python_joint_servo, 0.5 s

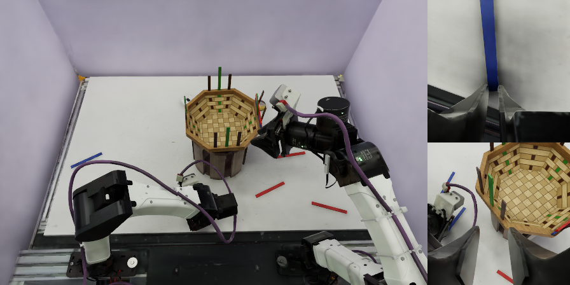R joints 18 56 72 -41 -38 -16, 229 -127 348, 49 80 -34, 85 -52 0, 29. L joints -73 105 63 -53 -25 -98, 128 32 18, 39 19 -90, 41 -91 -2, 10. Camera -169 -10 927, 55 -1 -84, -1 -100 1
right.servo_j([0.309, 0.983, 1.257, -0.719, -0.661, -0.271])
right.gripper.move(0.029)
left.servo_j([-1.273, 1.833, 1.101, -0.917, -0.433, -1.705])
left.gripper.move(0.010)

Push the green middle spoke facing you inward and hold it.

right.servo_j([0.584, 1.201, 1.391, -0.736, -0.446, -0.237])
right.gripper.move(0.000)
left.servo_j([-1.342, 1.425, 0.995, -0.952, -0.679, -1.010])
left.gripper.move(0.000)
